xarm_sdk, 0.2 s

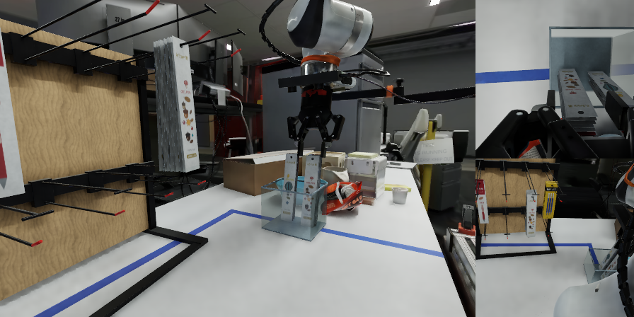R 364 -210 193, 2 18 -98, 100 -7 0, 53. Camera 191 398 267, 54 -83 -13, -84 -54 -2
arm.set_servo_cartesian([364.2, -210.1, 193.3, 179.8, -10.6, 86.0])
arm.set_gripper_position(518)

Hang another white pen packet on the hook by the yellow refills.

arm.set_servo_cartesian([365.9, -216.5, 183.9, 179.9, -11.0, 86.7])
arm.set_gripper_position(519)
